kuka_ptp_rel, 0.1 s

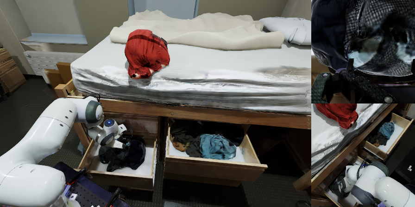R joints 20 76 3 -96 28 187 -28, 562 189 -677, 19 6 -98, -33 95 0, 88. Camera 21 -434 403, 68 36 -64, 47 -88 0

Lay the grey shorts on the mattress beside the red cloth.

PTP_REL {A1 0.16, A2 0.31, A3 -0.14, A4 0.51, A5 -0.10, A6 -0.32, A7 -0.04}
GRIP(87.5)
